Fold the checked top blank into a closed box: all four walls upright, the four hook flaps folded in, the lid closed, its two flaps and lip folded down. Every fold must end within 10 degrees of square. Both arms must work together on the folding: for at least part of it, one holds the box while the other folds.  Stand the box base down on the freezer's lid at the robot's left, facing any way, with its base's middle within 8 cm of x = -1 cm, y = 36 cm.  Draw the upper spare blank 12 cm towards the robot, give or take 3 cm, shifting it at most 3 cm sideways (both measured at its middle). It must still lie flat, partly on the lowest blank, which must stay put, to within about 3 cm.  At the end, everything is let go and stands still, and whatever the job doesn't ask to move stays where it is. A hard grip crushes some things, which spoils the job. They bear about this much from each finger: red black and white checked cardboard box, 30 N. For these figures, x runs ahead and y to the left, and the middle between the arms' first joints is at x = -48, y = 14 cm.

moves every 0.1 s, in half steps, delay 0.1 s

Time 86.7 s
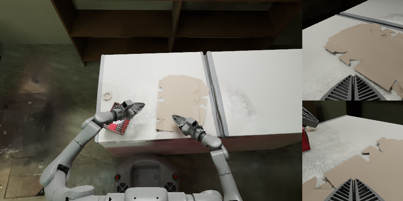C566 R546811360443550565576503565001e594760221 L499797376567555550560499420001e393738267

R557502516498514498500e492504498 L560518506502498502505e545540517
R567506518496516498505 L574520504500498500505e553544520
R542506511498510498500 L552512502498498498505
R542506513498510498500 L548512505500496500505
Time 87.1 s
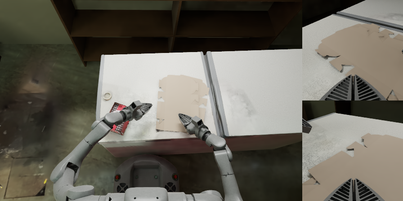C566 R556811362449552569582503558001e594760220 L511801376566556550561499421001e401745270

R559508518498514498500 L556522508500496502505
R567508522496516498500 L572524502498498500505
R543504517498510498500 L546512507500496500505
R545502519500510498500 L548512505500496500505
